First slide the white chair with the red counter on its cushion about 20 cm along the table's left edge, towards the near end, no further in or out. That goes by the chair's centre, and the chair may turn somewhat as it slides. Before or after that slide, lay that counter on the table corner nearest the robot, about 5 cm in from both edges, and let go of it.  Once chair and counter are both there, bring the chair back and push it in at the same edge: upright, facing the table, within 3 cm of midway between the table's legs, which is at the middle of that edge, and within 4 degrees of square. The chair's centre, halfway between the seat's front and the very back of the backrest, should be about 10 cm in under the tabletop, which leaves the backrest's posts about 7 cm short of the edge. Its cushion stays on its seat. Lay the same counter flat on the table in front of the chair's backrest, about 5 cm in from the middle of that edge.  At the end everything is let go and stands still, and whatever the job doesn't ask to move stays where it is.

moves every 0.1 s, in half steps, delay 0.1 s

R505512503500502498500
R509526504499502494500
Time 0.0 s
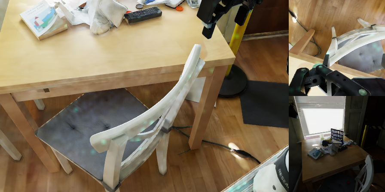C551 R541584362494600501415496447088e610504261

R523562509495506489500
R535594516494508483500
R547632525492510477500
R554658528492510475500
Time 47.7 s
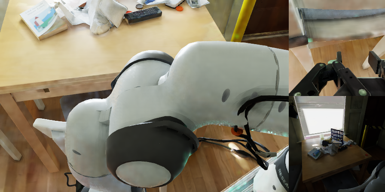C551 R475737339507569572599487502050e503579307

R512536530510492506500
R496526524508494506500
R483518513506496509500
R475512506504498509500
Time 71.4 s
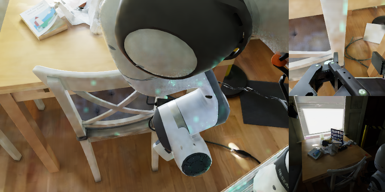C551 R528681382499561580599509494061e518527318

R611356431458584529500
R614372443462586528500
R611390448464586528500
R608418463464584528500
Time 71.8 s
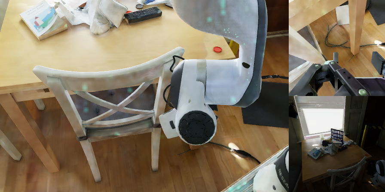C551 R545664375522575562586515452061e542504322

R608442477464584530500
R600458512465584533500
R593466541465582535500
R566448583466576537500
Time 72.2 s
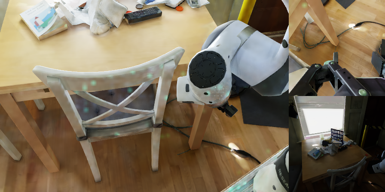C551 R561658375533588535556512418061e564494324

R543428617469570541500
R514408647473556542500e586482473
R498392667476550543500e560486475
R495392689478542545500e522496497
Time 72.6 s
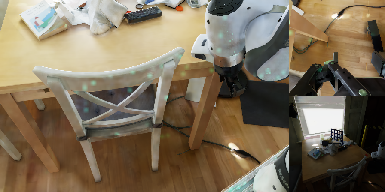C551 R567650388526595514529506404061e575492325

R495394705480536542500e487508522
R500420723481530540500
R503448736485522539500e422550602
R508496733489514532500e404572637
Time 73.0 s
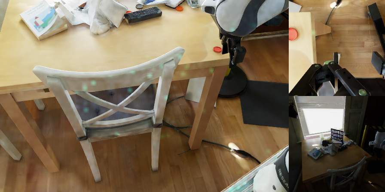C551 R569638409511599503513502401061e576493327

R514542721493508522500e401596667
R513586676495502512500
R508614622494500501500
R495604573
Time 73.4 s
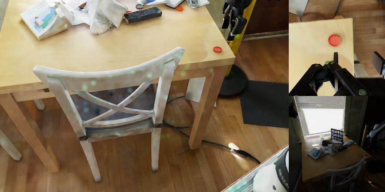C551 R572639433499600502510502400061e569499340

R487580547
R484546535
R485520531
R488508528
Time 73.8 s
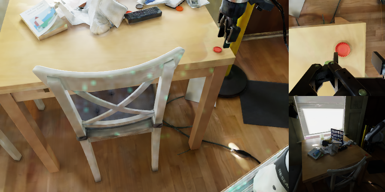C551 R573651437501600498511498401061e564508351

R489504523
R491506521
R490506517
R491508515
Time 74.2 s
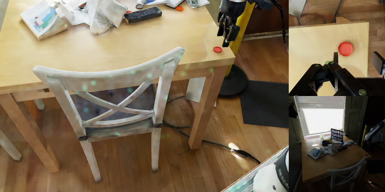C551 R572650439500600499510499401061e564508351

R495508512
R498508509
R499504504
hold
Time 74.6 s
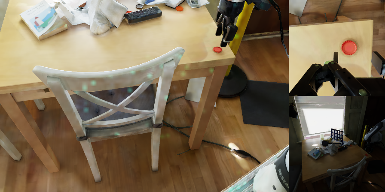C551 R571652440500600499510499400061e563509352

hold
hold
hold
hold
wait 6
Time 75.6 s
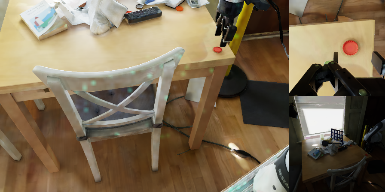C551 R571652441500600500510500400061e563509352

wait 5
R501500496
R501502496
R501502496
hold
hold
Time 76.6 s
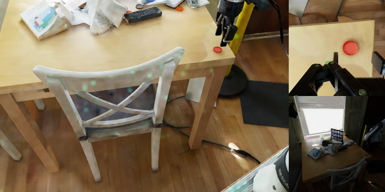C551 R571652440500600500510500400061e563509352

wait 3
R500506500
R500512502
R502526501
R503540503
R503552505
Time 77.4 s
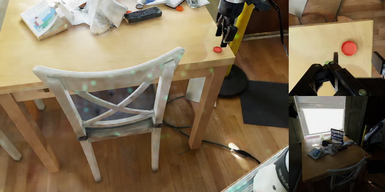C551 R572652440500600500509500400061e563510353

R504560507
R504560509
R503554512
R501542514
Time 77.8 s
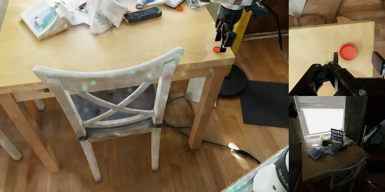C551 R572658439501600500509500400061e562512355

R500532516
R499524519
R499520521
R499518521
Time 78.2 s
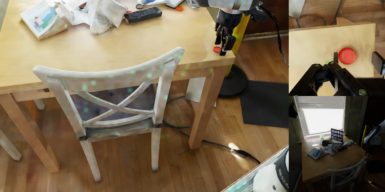C551 R572660438501600500509499400061e562513356

R499518521
R497518521
R497518519
R498516517
R501514512
R500508508
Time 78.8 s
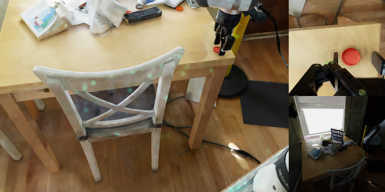C551 R572662440500600500509500400061e562515358

R499502504
hold
R498496499
R499496496
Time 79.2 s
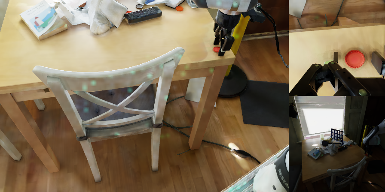C551 R572663441500600500510500400061e562516359

R499496496
R499496496
R499496496
R499496496
R499496496
R499496496
R501496496
R501496496
R499496496
R500496494
R500498494
R500498494
R500500494
R500500494500500500460
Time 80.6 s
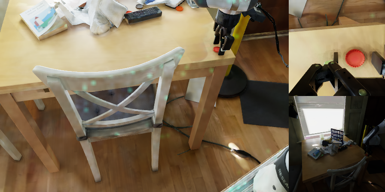C551 R572663441500600500510500400061e562516359

R501500496500500500460
R500500498500500500460
R500500500500500500460
R499500502500500500464
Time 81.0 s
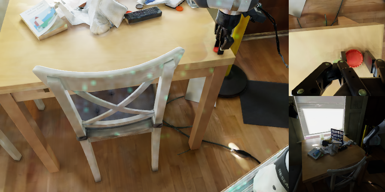C551 R572663440500600500510500400033e562515358

R500500502500500500471
R500500502500500500471
R500500502500500500471
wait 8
R496486501
R494474501
R462450495
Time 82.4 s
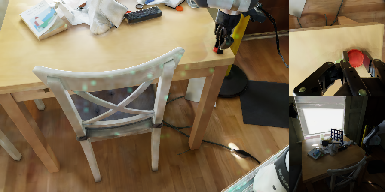C551 R572662441500600500510500400030e562514357

R433432488
R387434476498500499490
R354442466
R337460458497500497490
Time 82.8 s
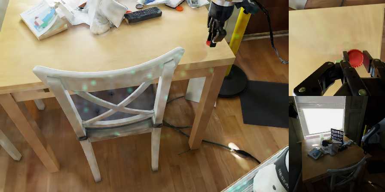C551 R557653441498600501511501401030e558511352

R335476456
R339490457497502495490
R344496462497502495490e458508481
R342502469499502494490e456516490
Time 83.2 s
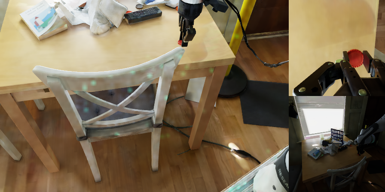C551 R533650435498600500513501401030e552509346

R339504476
R338510478499504494490
R335518481499504494490
R337530483500504494490
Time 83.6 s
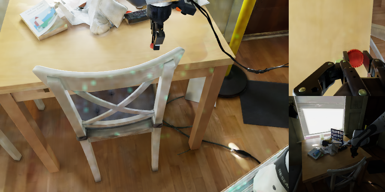C551 R504648427497600500513500401030e544511342

R342540486500504492490
R366552490500504492490
R388558497500504492490
R423560507500504492490
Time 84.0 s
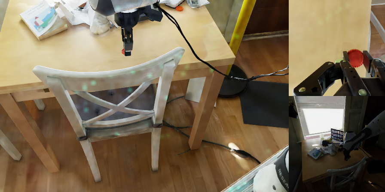C551 R484650422497600500514500401030e537516341

R451558512500504492490
R473550515500504494490
R483544515500504494490
R488538511501504496490
